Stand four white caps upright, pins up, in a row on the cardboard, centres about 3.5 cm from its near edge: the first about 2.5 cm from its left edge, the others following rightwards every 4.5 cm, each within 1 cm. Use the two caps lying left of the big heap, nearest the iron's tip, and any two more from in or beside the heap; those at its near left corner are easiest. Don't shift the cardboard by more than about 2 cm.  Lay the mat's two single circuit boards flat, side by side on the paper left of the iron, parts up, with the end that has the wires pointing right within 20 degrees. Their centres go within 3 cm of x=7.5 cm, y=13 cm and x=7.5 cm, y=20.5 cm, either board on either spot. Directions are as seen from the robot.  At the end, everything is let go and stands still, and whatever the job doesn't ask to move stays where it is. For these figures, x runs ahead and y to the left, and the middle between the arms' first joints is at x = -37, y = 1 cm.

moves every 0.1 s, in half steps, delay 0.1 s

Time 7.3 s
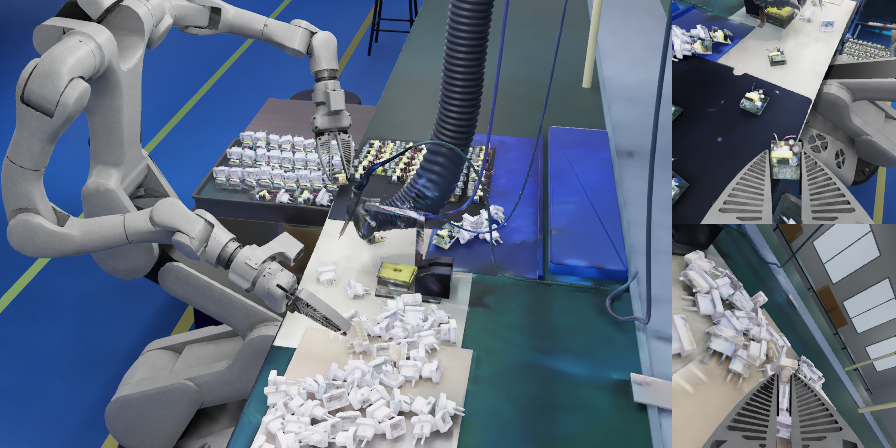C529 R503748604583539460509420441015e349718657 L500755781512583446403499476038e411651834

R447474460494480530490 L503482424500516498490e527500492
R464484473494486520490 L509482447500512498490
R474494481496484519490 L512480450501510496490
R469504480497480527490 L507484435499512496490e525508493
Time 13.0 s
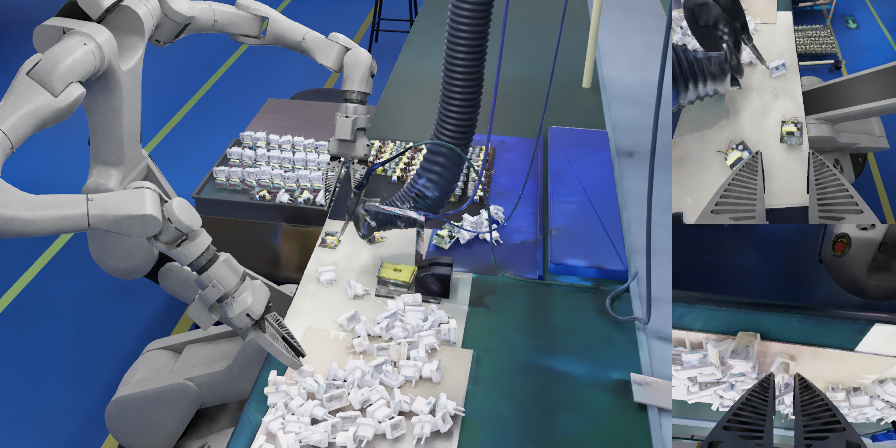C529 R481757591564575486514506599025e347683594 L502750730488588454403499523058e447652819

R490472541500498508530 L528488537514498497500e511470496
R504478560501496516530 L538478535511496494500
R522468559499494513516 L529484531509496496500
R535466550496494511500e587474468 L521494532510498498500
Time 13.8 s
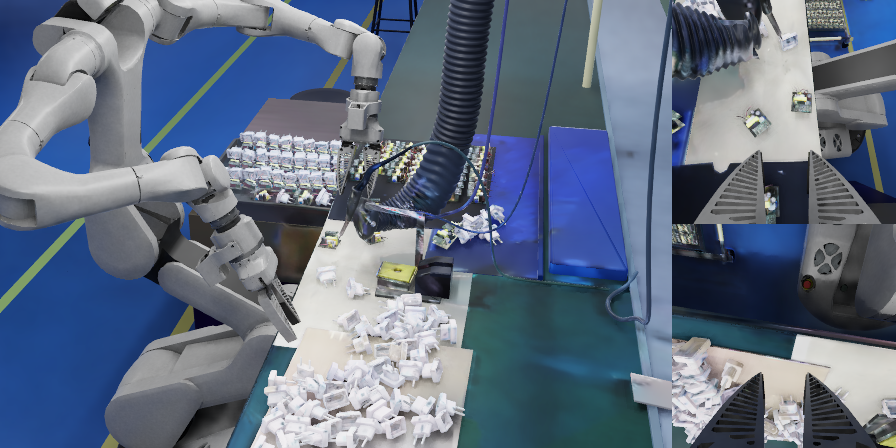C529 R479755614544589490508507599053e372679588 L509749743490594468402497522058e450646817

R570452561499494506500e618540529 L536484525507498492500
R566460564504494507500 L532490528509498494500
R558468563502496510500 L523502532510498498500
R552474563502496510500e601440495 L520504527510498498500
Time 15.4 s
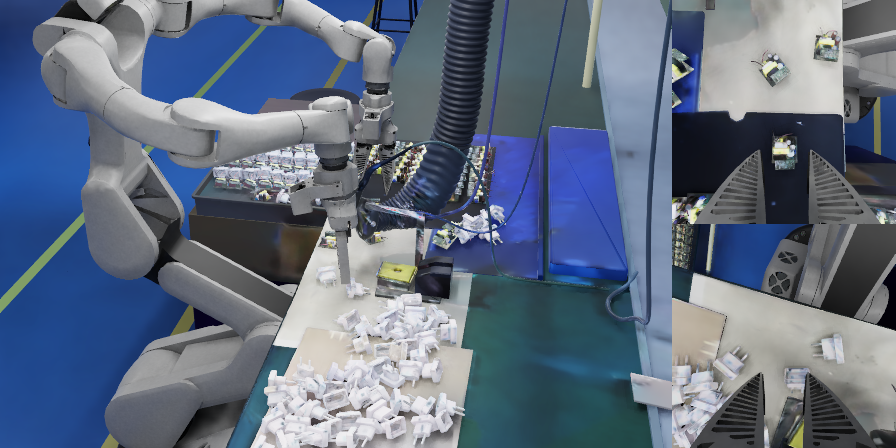C529 R504752659509600497493503600053e437662613 L522753758498599488402500518058e457638811

R508510517504496507500 L505510503506498499500e513482485
R505512513502496508500e524470526 L505510505506498499500e513478485
R503508514502498508500e523462520 L516490499
R517492511 L512494500504500497500
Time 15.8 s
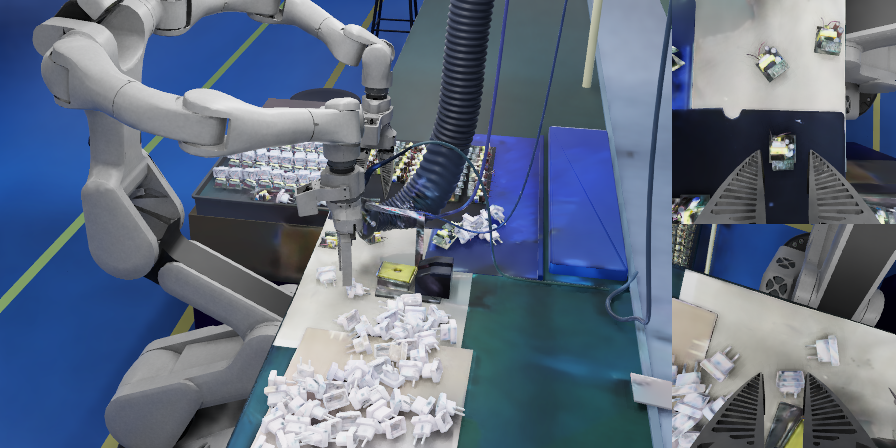C529 R503755661502600498491502600053e441660618 L522755759499600491402500517058e458636809

R512496510502498502500 L502504502
R504506509503498505500 L505506503
R504508507501498506500e515482523 L505506505504498497500e506484491
R499508506e511476516 L503506505e508480490
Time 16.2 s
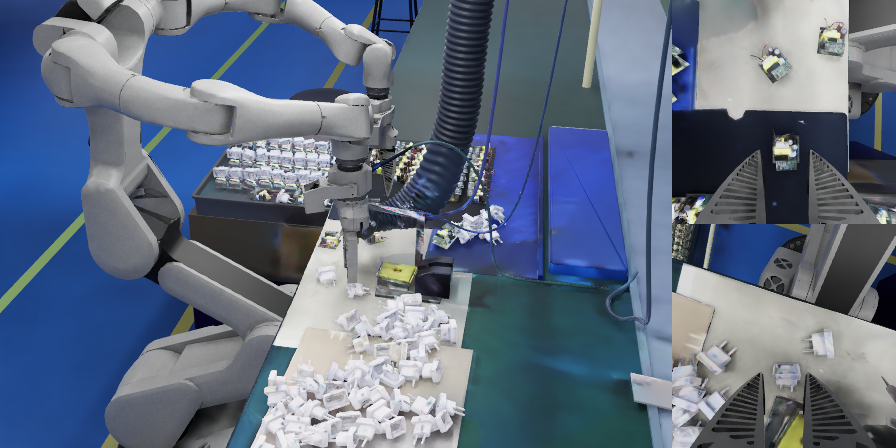C529 R505756662500600500491500600053e443657621 L522756759499600492401500517058e459635808

R510490508 L511488496
R508490507 L509490494
R503496504
R503496504
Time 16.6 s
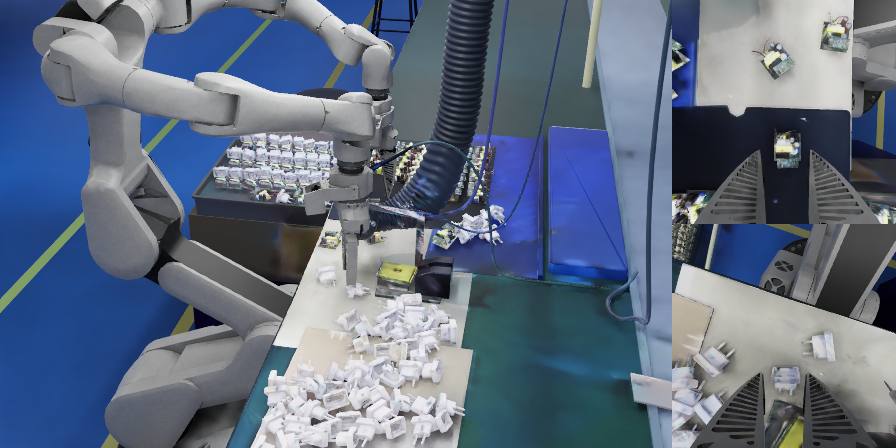C529 R505756663499600500490500599053e444656623 L523756759500600493401501516058e460633807

R503498504
R503498504
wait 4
R502522502 L496520499
R507544503 L491540496500500502500
R502536502 L489532498
R496522503 L494522501
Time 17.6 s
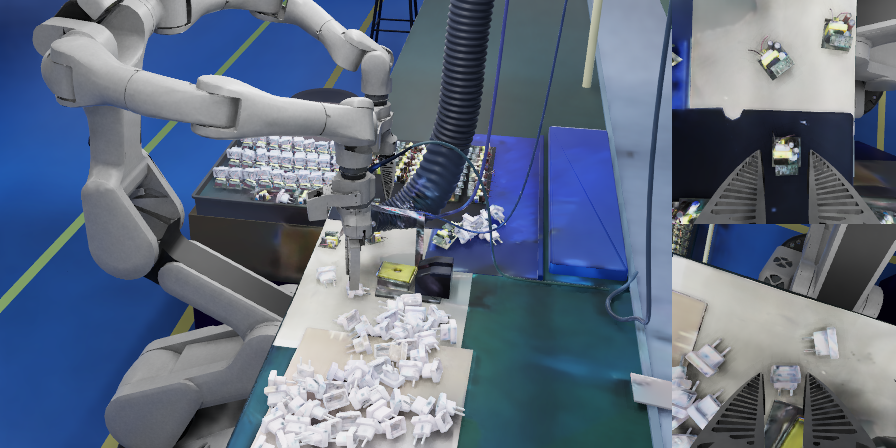C529 R506760663500600500491500600053e444657624 L522760758500600493401501517058e461635806

R496518503 L500520502
R496516503502498500493 L500518502500500500493e508496488
R498510502502500500493 L498514500500502500493e508492488
R500506500500500500486 L512496498500502498486
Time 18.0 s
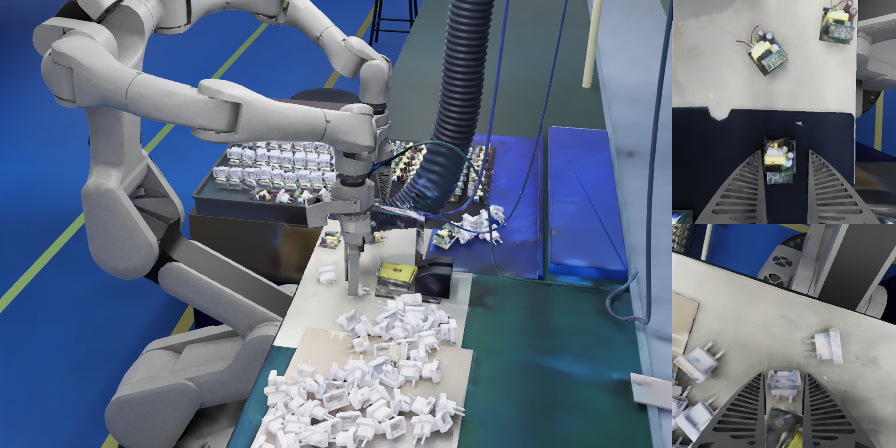C529 R506764664500600500490500600046e444659625 L520764759498600494401500517051e462635805

R500504502500500500486 L510496498500500498486
R500504502500500500486 L504500501500500500486
R500502500500500500493 L502500502500500500486
R500502500500500500493 L502500502500500500486
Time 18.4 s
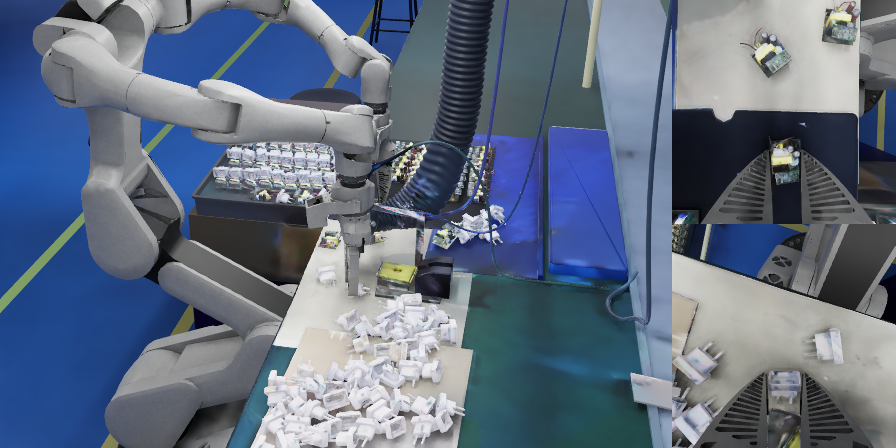C529 R506764664500600500490500600044e444659625 L521764758499600494401500517036e462635804

R500502500500500500493 L502500502500500500486
R500492500 L502490500500500500493
R500482500 L500478500500500500493
R500464500e505470493 L500464500500500500493
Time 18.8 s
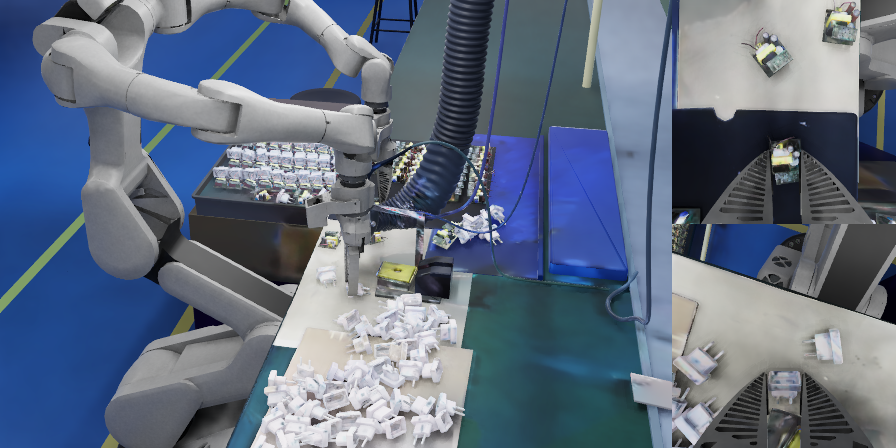C529 R506763664499600500491500600044e444659625 L521763758499600494401500517036e462634805

R502454500e504462491 L503454504
R508466498 L505468503
R505486497 L505486503
R499500496 L503496504
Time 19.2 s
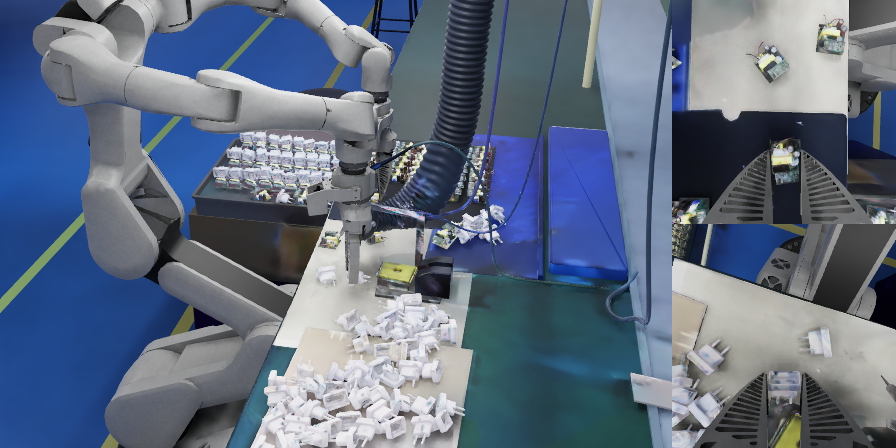C529 R506757664500600501491499600044e445654624 L521757758498600493401499517036e461631806

R497500496 L503498504
R497500496 L503498504
L503498504
hold
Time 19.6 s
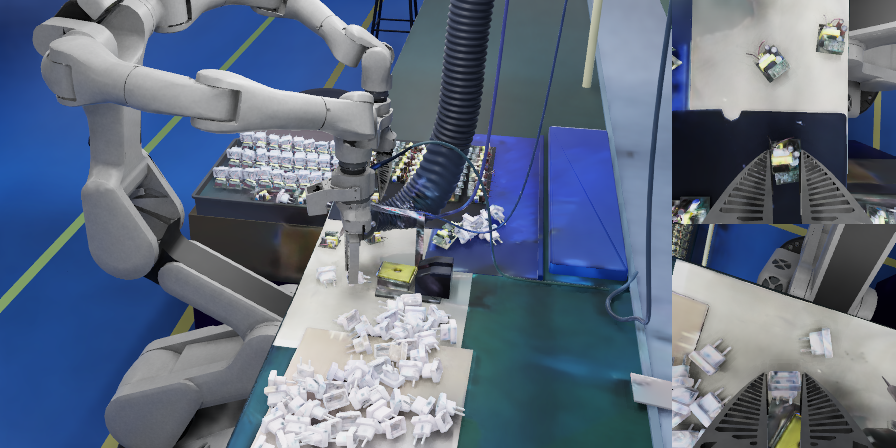C529 R506757664500600500490500600044e445654623 L521757758498600493401500517036e461631806

hold
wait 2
R485496489500516500490 L494494493
R471490477500534500490 L487490484500504500490
R457492462500538500490 L483488479500506498490
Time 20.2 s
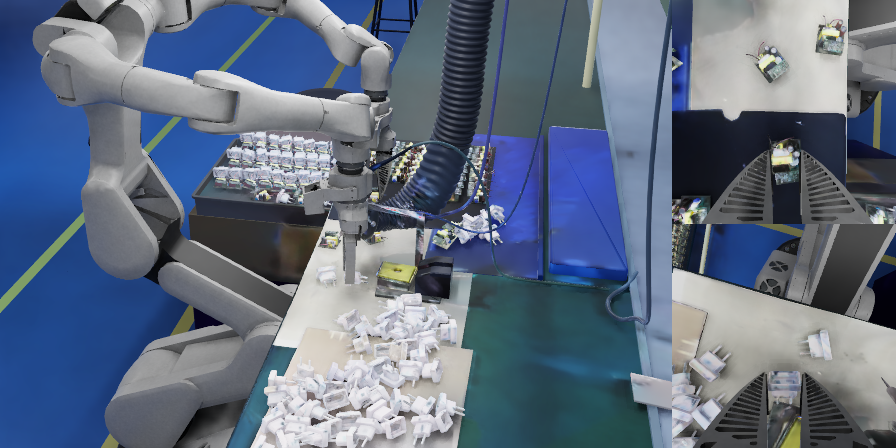C529 R503757663499600500498500600044e443653620 L520756758499600494402500518036e460631806

R449496453500536500490 L482490481500506498490
R459498461500526500490e461468441 L487494486
R467498468500530498490e466466452 L481498477500502500490e503484493
R472490475501536496490 L469498468498504500490e504484491
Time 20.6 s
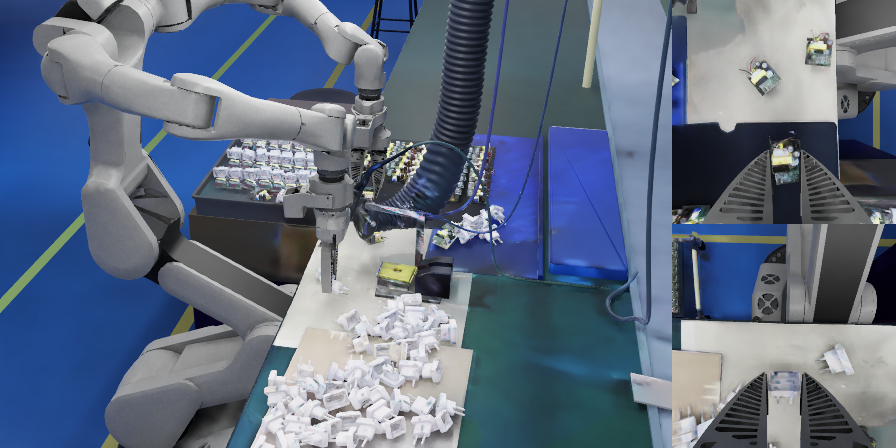C529 R493757655498600500521500598044e435650606 L517754754499600494402500521036e460630807

R482494481500564498490 L466492454498506500490
R494498491500588500490 L466496454498506500490
R503500495500598500490 L460502457498506500490
R504500499500598500490e500494498 L458502458498506500490
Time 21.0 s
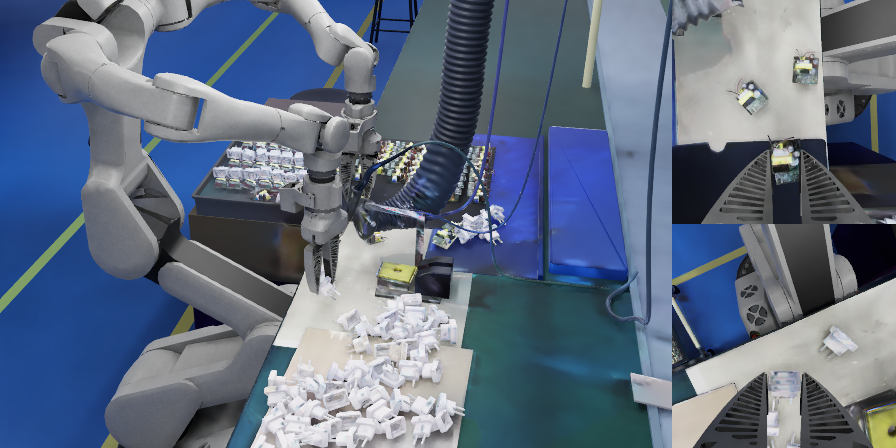C529 R490756653499600501565500576044e429647600 L511754747499600493403501524036e461628805

R502500500500596500490e508494507 L463512459500506500490
R507496496498594498490 L466520462500506500490
R491498488498572498490 L464530467
R466506476498550498490 L467536470498506502490
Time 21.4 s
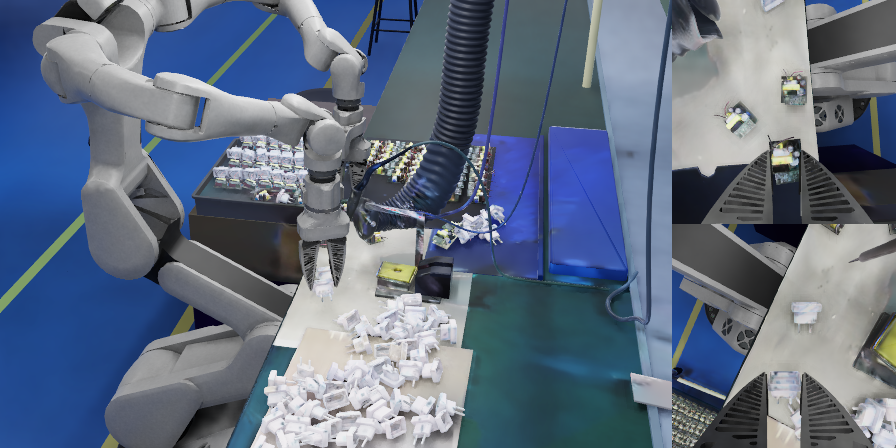C529 R490756653499600501598501519044e429648600 L505756739500600493404502528036e462628804

R462512473500534498490 L476530481
R468516476502524500490 L485520489
R474516481502520500490 L491514494
R481512486500516498490 L491512496
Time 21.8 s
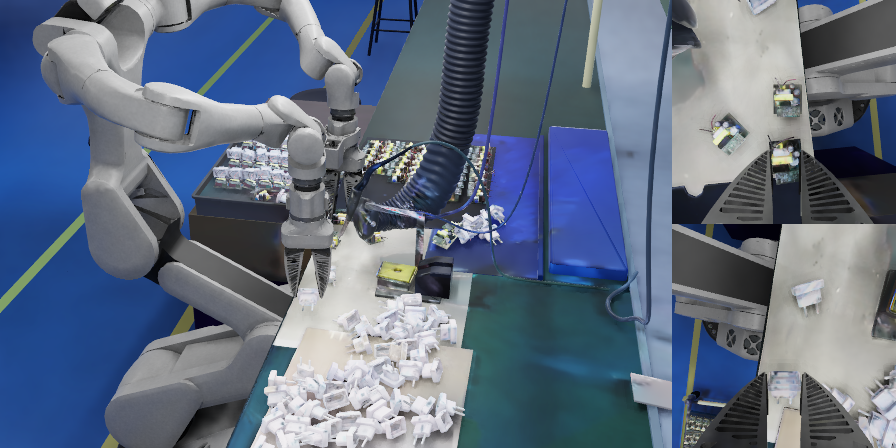C529 R483758648500600501600500495044e425651596 L502760736499600492405502530036e463631802

R485510489500512498490 L493512495
R493506495502506500490 L493508495
R500508500 L495508497
R505510503 L496510499
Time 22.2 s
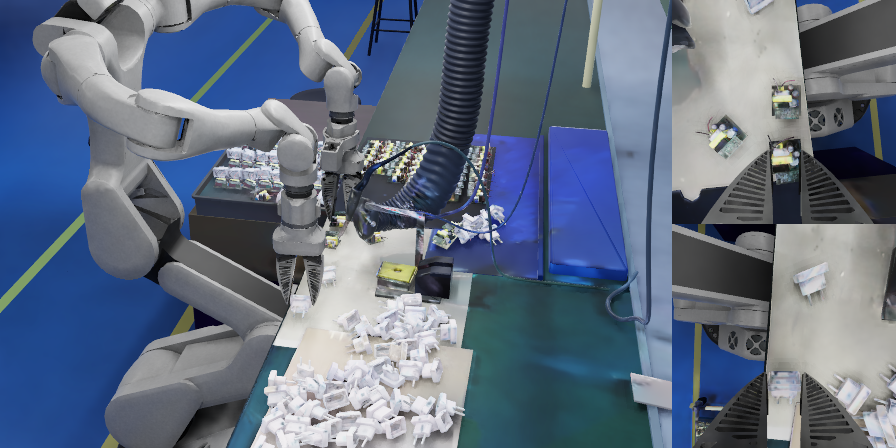C529 R479760645499600500599501487044e422653595 L501761736499600492405502530036e464631802

R505512505 L496510499
R505510505 L495510497
R505510505 L495510497
R507510505 L495510497
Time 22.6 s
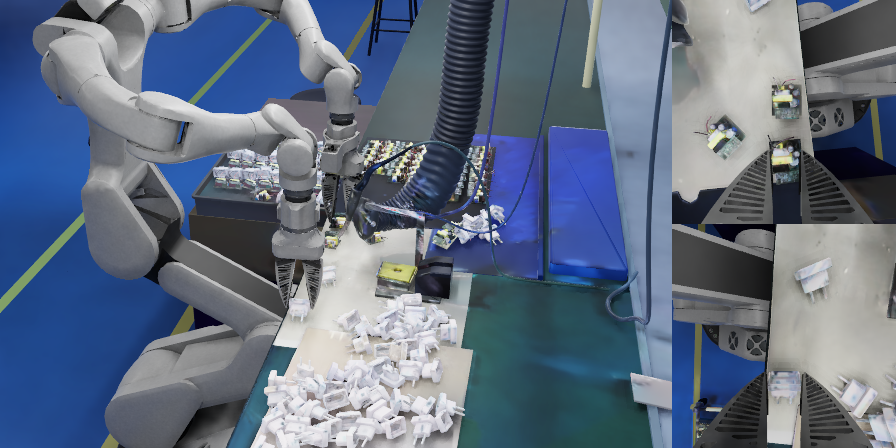C529 R479762645499600501599501487044e422654595 L501762736499600492405502530036e464632802

R507510505 L496510499
R507506505500498498515 L496508499498500502519
R507504505500498498515 L496506499500500502519
R507502505500500498511 L496504499500500502514
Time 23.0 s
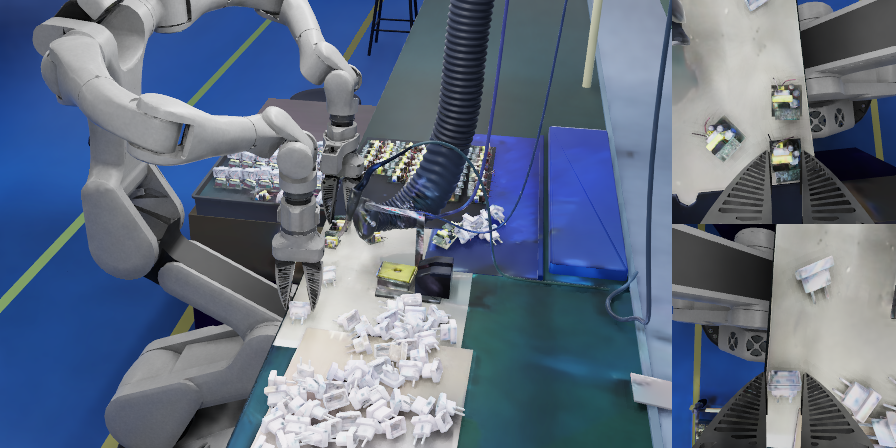C529 R479764646499600501599501487056e422655595 L501763736499600492405502530050e464632801

R507502503 L496504499
R506500501 L496504501
R509498502 L494504499
R507498503 L496502499
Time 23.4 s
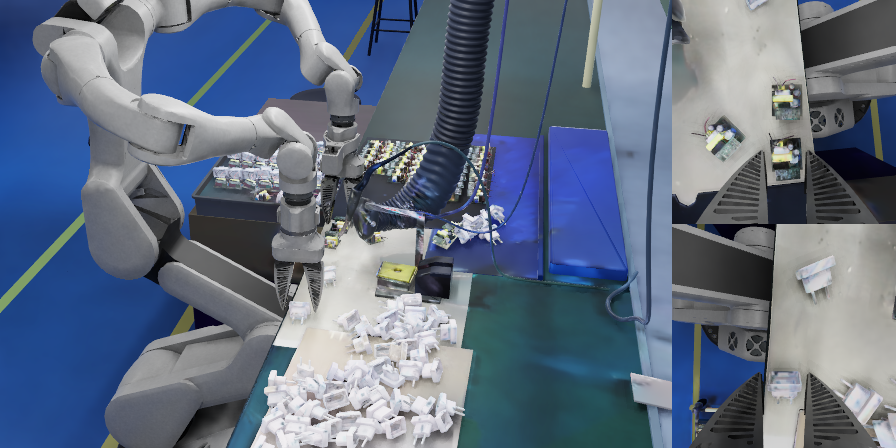C529 R479764646499600501599501487057e422655595 L501763736499600492405501530051e464632801

R504500501
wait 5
R502488500 L500492500
R500476500 L500486500
R500460498 L502478502
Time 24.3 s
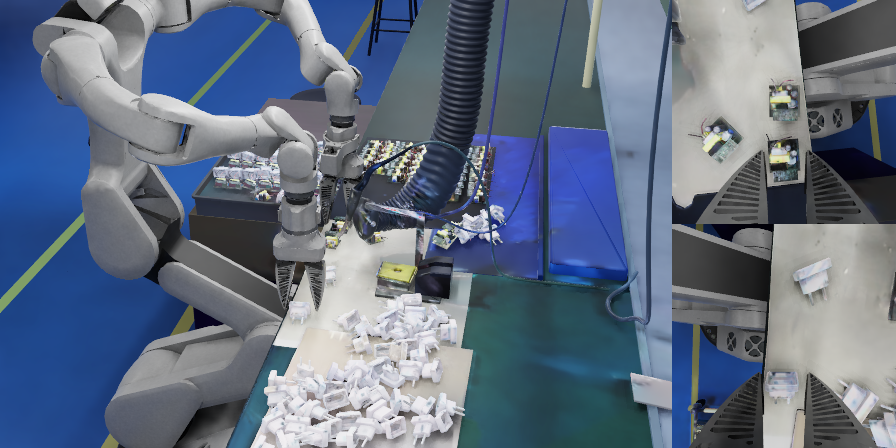C529 R480763646500600501599500487057e422654595 L500763736498600492405500530051e464632801

R499450496 L503474504
R498450488516500499493 L505470503
R496454480532500497493 L505466503
R493470465540500496493 L510464516
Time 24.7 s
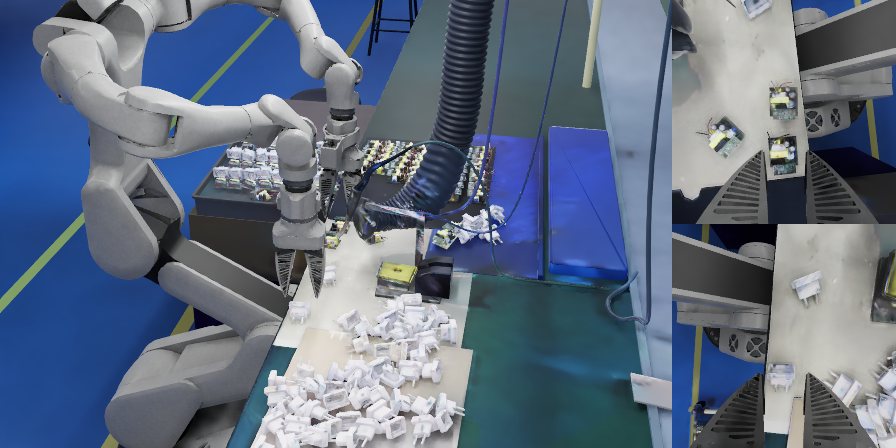C529 R480753644501599511599500488050e414651590 L500758736498600492405500530051e462629803

R491482455540500496500 L516462527
R489494449540502496500 L522462536499500496540
R488500451540502496500 L524462538499500496540
R488508460538500496500 L523466542500500498540
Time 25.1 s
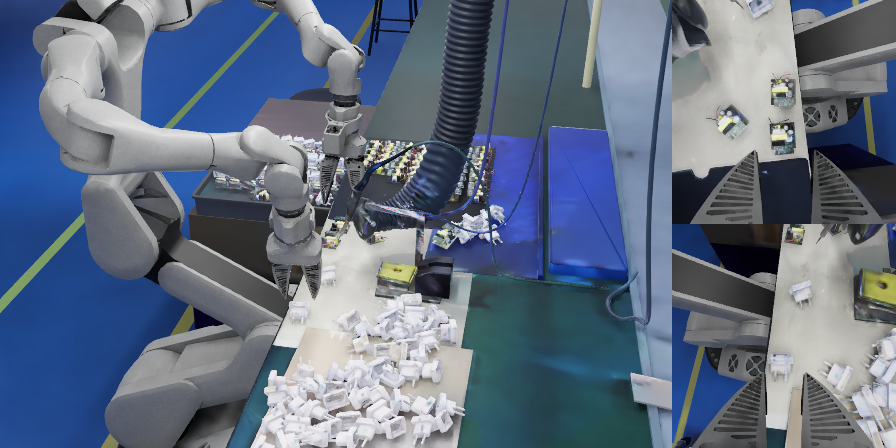C529 R479751637505594535599499489047e398653583 L502752742497600492405500530078e460627806

R488512470534500497500 L525472540500500498533
R490510482524500499500 L523480530499498496522
R493512495522500499500 L517480521499500496509
R495512507524500499500 L512478518
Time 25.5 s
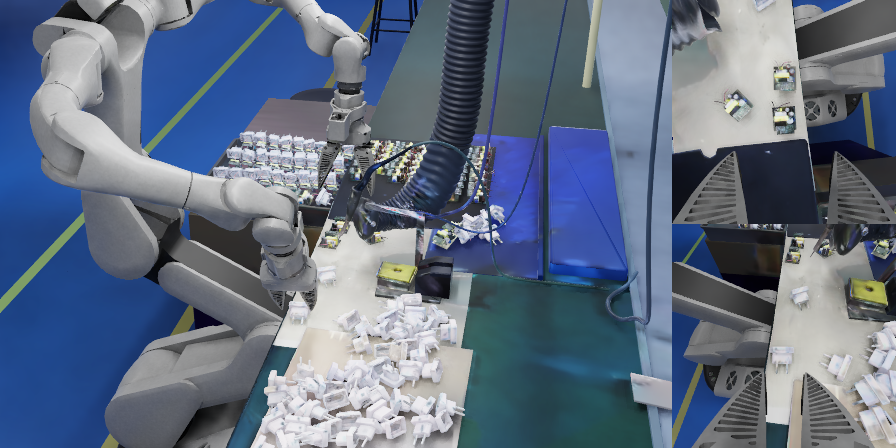C529 R478752631507583555599499488047e391657582 L505747749498600492405500530119e456624811

R494514509524498499500 L511478514e494476501
R495510507516498499500 L510484510e497476496
R495508507512498500500 L518476498
R498502509514500499500 L512480498
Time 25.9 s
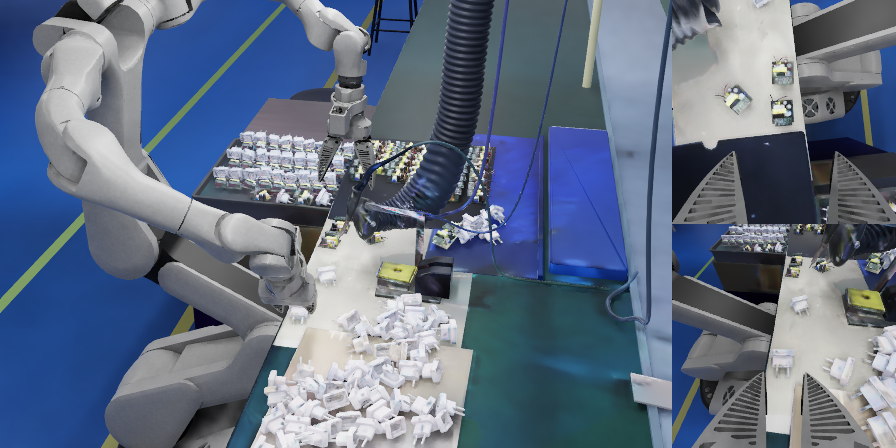C529 R478754631508576564599500488047e392660583 L505745751498600492405500530119e454622811

R498502509514500499500 L506484499
R498504509512498500500 L504486499
R498504509512498500500e515506505 L504486499e501478494
R498502509512498500500e515506505 L502486500e500476492
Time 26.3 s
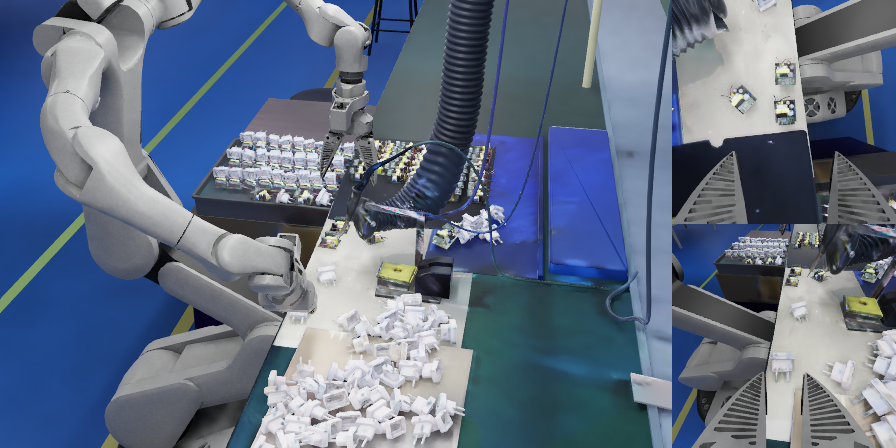C529 R478755633508570571599500488047e394663584 L505743751498600492405500530119e454620811

R503496504507498496500 L516480497
R501498504 L511486496
R495500503 L504496499
R497498505 L504498499
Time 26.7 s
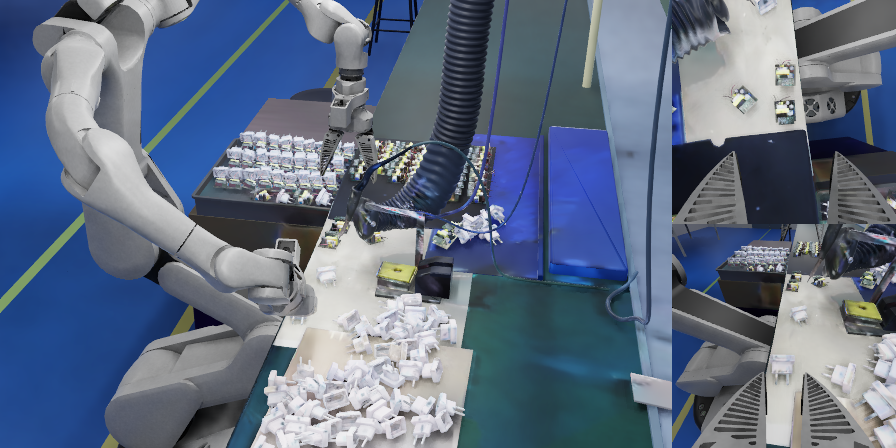C529 R478755633509567573599499489047e396664585 L506741751498600492405501530119e454618811

R499498504 L504498499
L504496499
L504498499
hold
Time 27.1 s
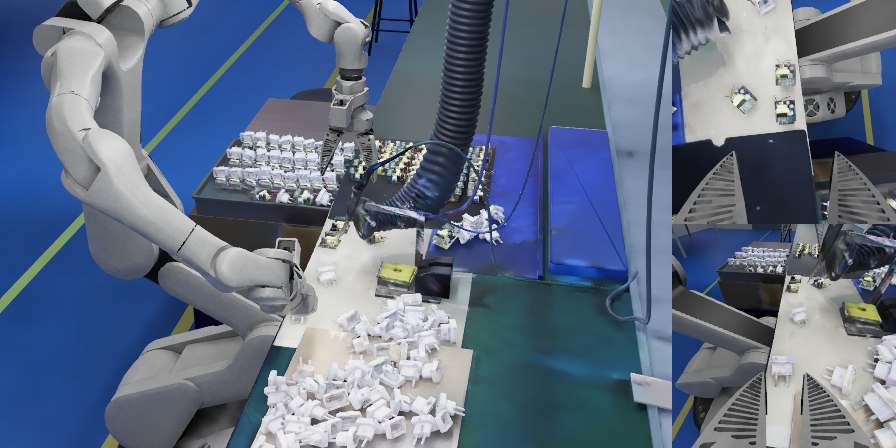C529 R478755633509567574599499489047e396664585 L506741751499600492405501530119e454617811

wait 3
R497514513
R495528526
R495538534500502502500
R497538533
R497532525
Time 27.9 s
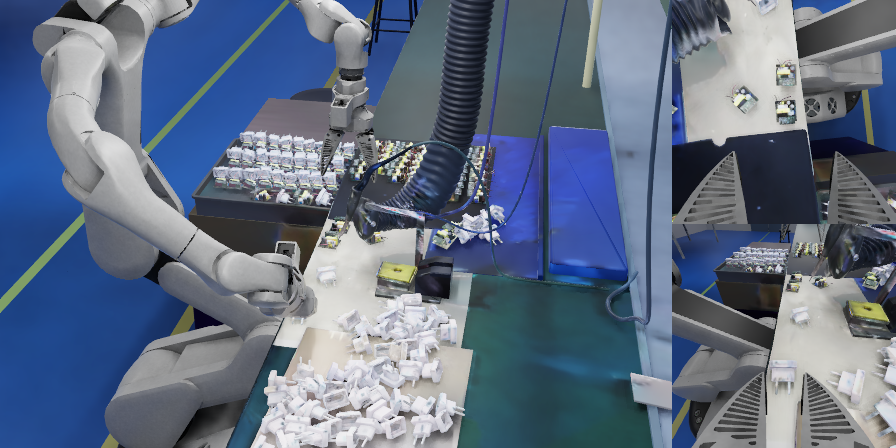C529 R478759638510566574599499488047e396666585 L506741751499600492405501530119e454617811

R498524519
R497518513500500500493
R496514509500500500493
R496510503500500500486
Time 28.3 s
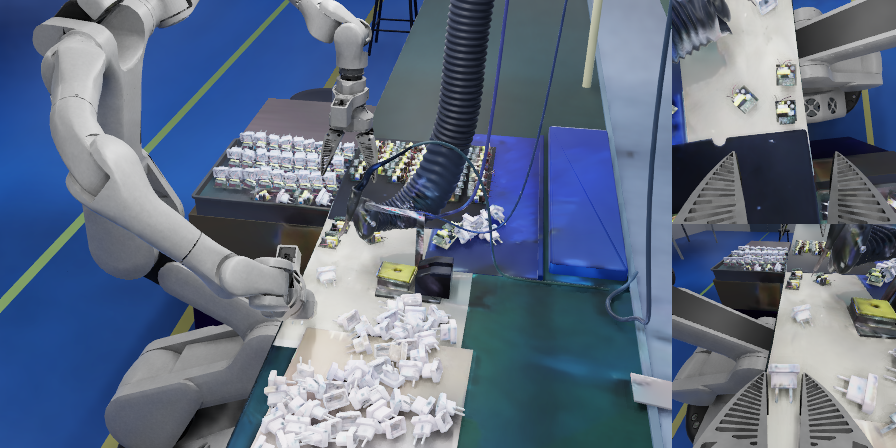C529 R478763642510566575599500487042e397667586 L506741751499600492405501530119e454617811

R498506500498498500486
R500494498498500500486
R499482496498500500493
R498468488498500500493
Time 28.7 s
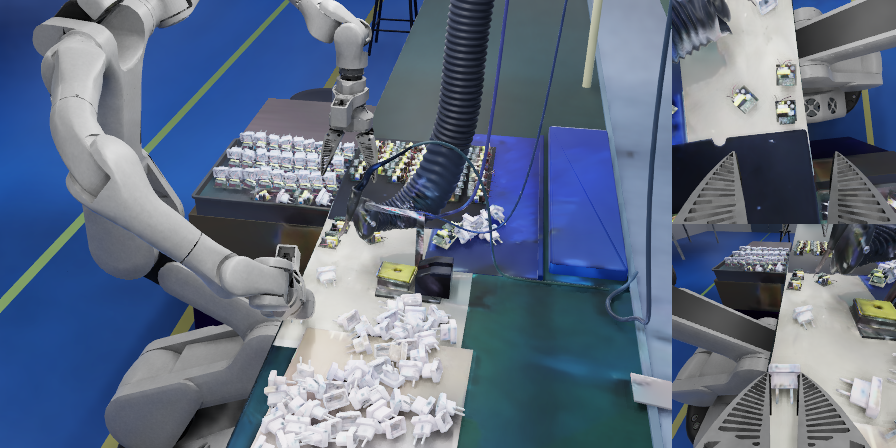C529 R478762643509566575599500488035e396666586 L506741751499600492405501530119e454617811

R499458486498500500493
R501472487
R502490491
R501500496
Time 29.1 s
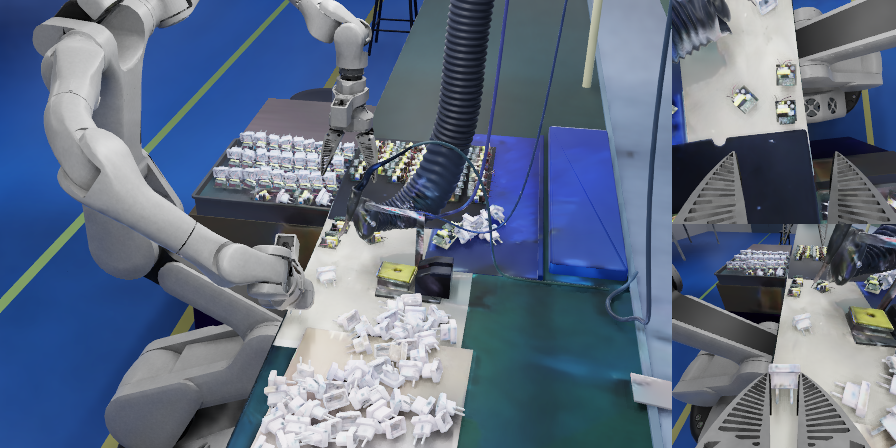C529 R478756641509566575599500488035e395664584 L506741751499600492405501530119e454617811

hold
hold
hold
hold
hold
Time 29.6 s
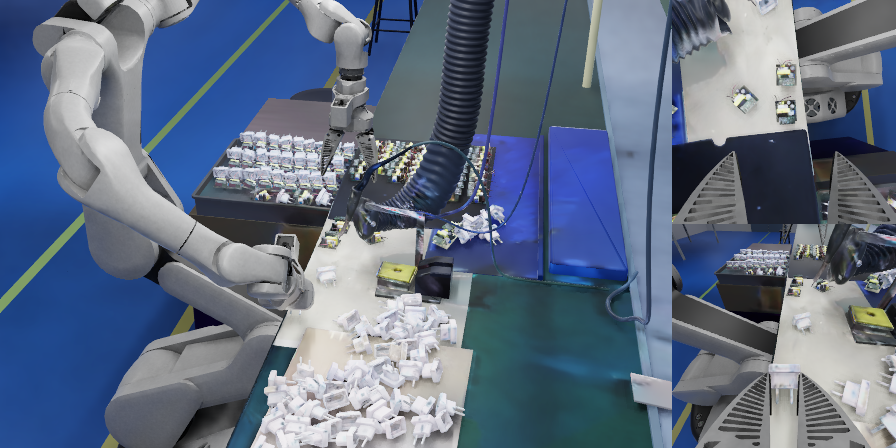C529 R477757641509566574599500488035e394663584 L506741751499600492405501530119e454617811

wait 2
R502492500484500503490
R502484498469500507490
R508472488463502508490
R510470480462502506490
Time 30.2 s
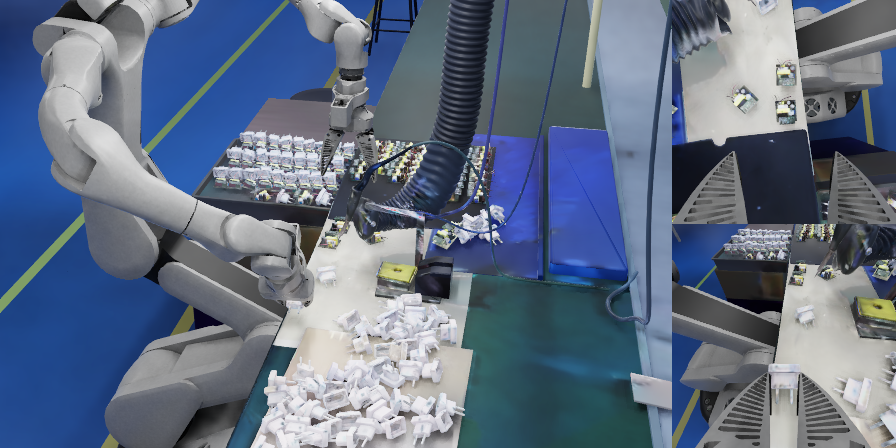C529 R477756640506577564599502489035e394659583 L506741751499600492405501530119e454617811

R511476473462502506490
R508482470461502508490
R506486468461502508490
R506488470463500508490
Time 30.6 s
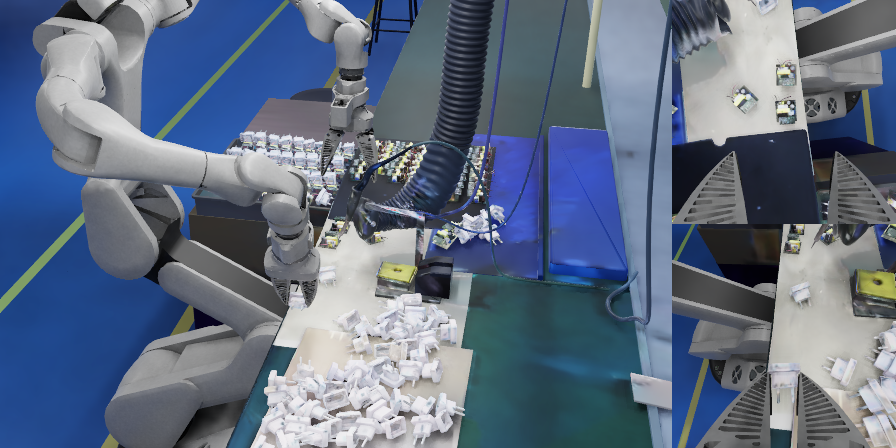C529 R479752634502592540599504486035e397651583 L506741751499600492405501530119e454617811

R506492470461500508490
R506494470461500508490
R506494470460500506490
R506494468460500506490
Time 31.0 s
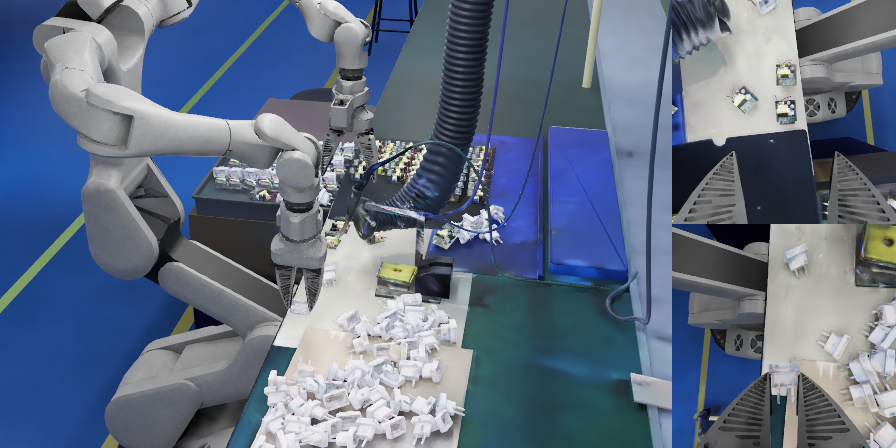C529 R480751626498599513599505484034e407646586 L506741751499600492405501530119e454617811

R504494469461500508490
R506494468461500508490
R508494468460500506490e578460553
R508496468460500506490e579460563
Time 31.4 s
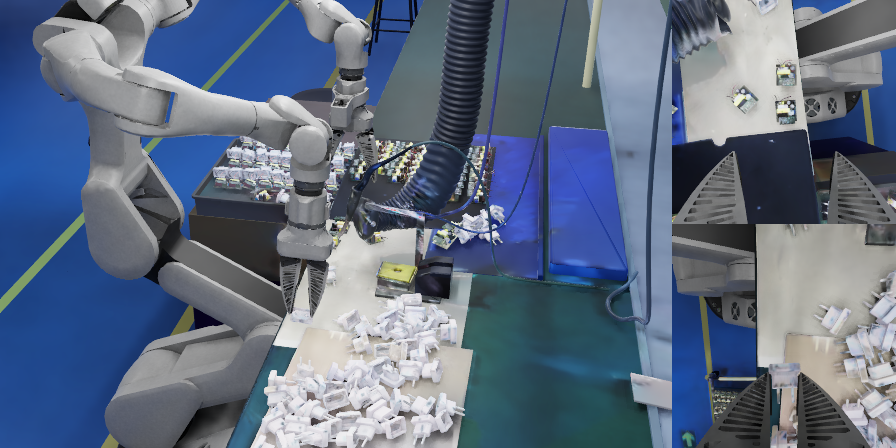C529 R480750619492599486598505481034e421641593 L506741751499600492405501530119e454617811

R516490468460500504490
R513494467460500504486
R507500466458500507493
R504504469458500507493e566498592
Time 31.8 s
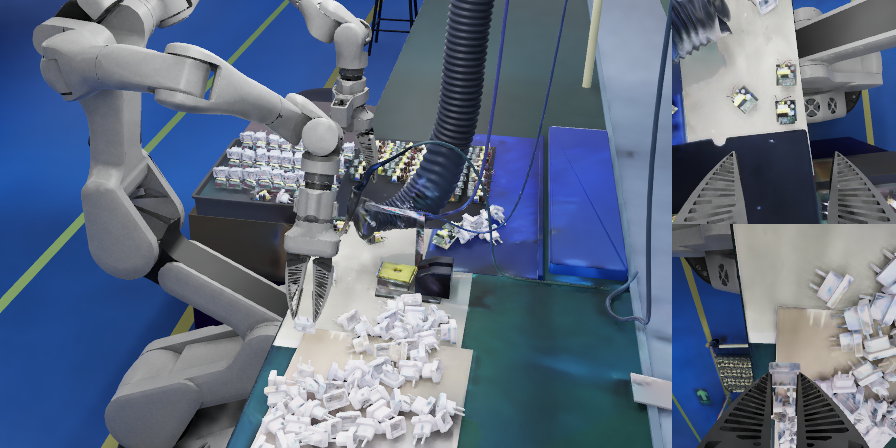C529 R482749611489590459598503479032e435637606 L506741751499600492405501530119e454617811

R506508470460500506493e562506600
R513506473460498504490
R510516480460498504490
R503528485460498506490
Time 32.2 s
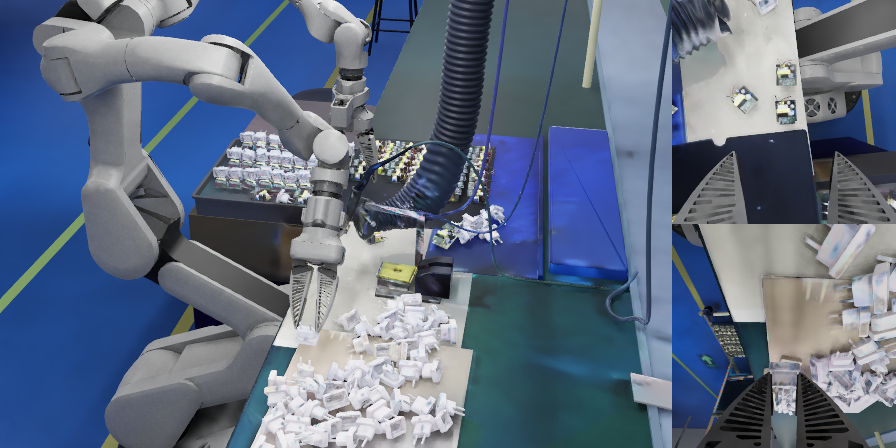C529 R484749604485575435597500478032e446639624 L506741751499600492405501530119e454617811

R502522498476498503490
R500524508494498501490e509516543
R498522498e505502525
R506520501
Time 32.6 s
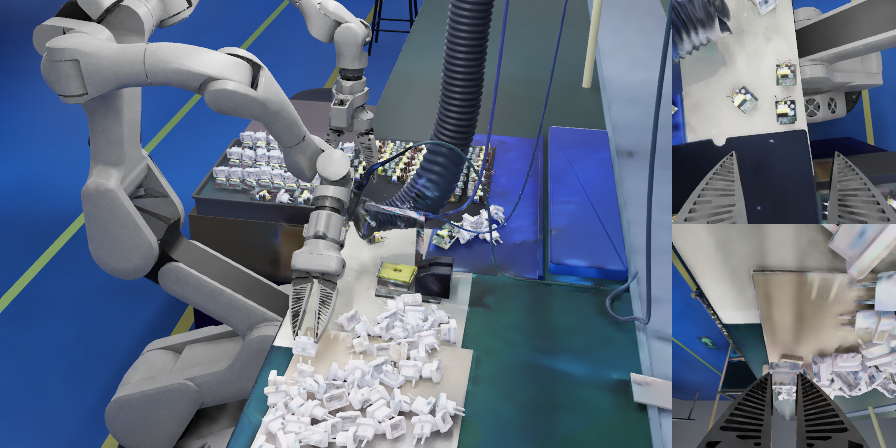C529 R483754602483565426597499477032e450647636 L506741751499600492405501530119e454617811

R502518500
R496518499
R498516498e504502520
R498516498e505500523
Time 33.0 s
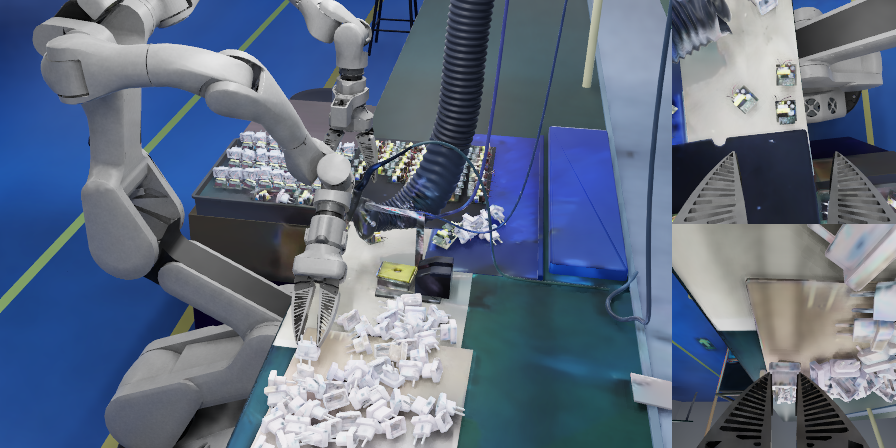C529 R483757601483565426597499477032e450648638 L506741751499600492405501530119e454617811

R507512505
R504512501
R500510500
R498508500
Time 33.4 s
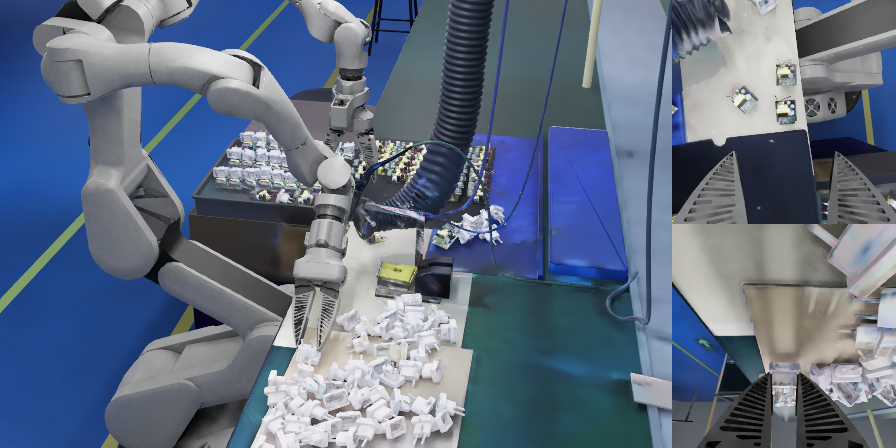C529 R484758602484565425598498478032e450649641 L506741751499600492405501530119e454617811

R498506500
R498504498
R498504498
R498504500
hold
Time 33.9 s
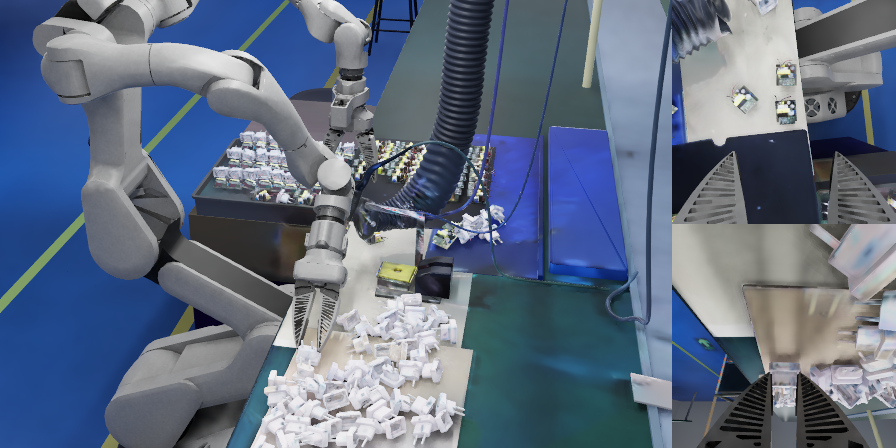C529 R484759602484565425598499478032e450649641 L506741751499600492405501530119e454617811

hold
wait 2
R500502502
R503506505
R503508505
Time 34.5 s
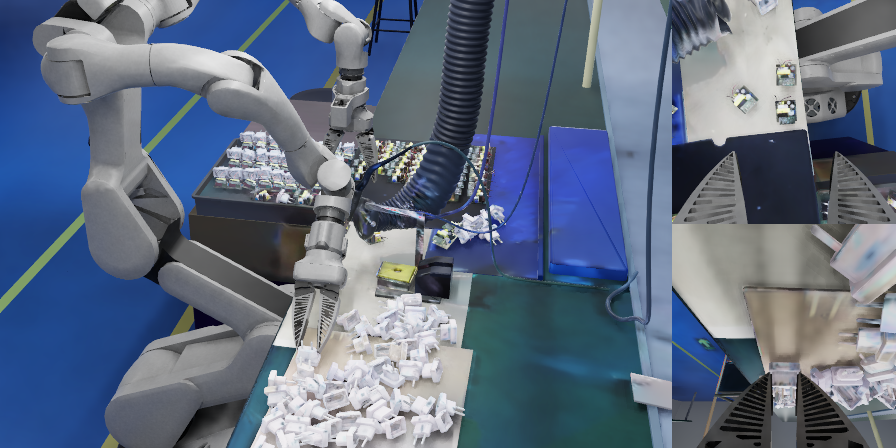C529 R484759602484565426598499478032e450650641 L506741751499600492405501530119e454617811

R501508504
hold
Re502496510
Re502494510
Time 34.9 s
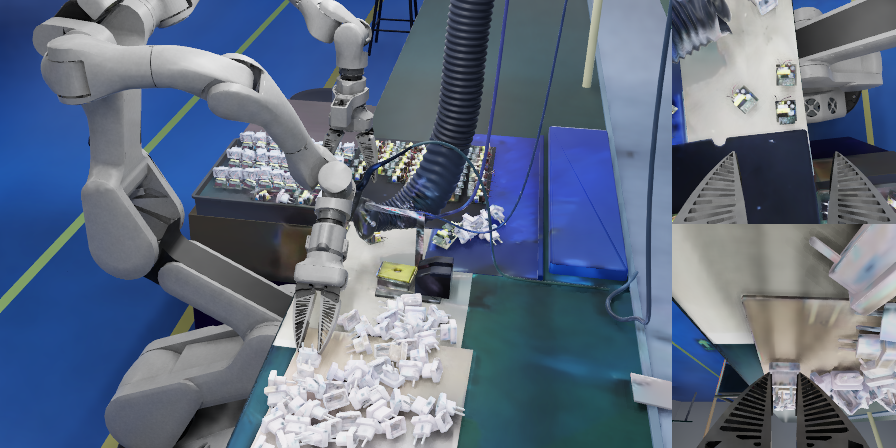C529 R484761602484565426598499478031e450651642 L506741751499600492405501530119e454617811

R507496503
R502498500500500500514
R500498500500500500512
R500498500500500500509
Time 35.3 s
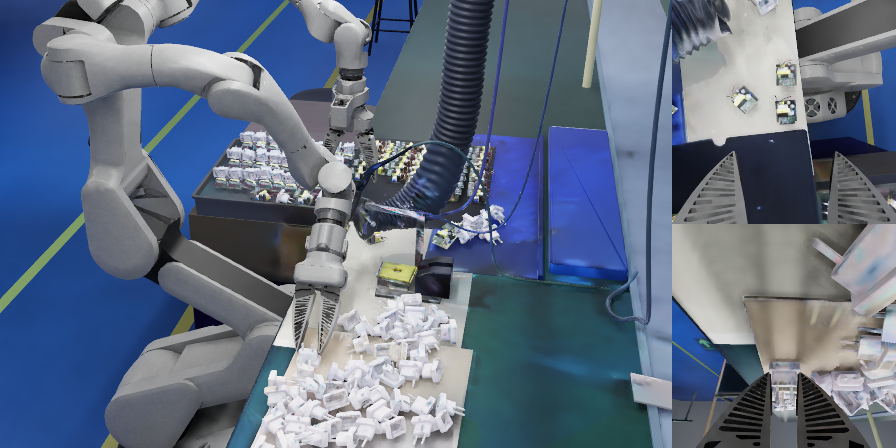C529 R484761603484565426598499478037e450650643 L506741751499600492405501530119e454617811

hold
R499492506
R503482514
R504468522
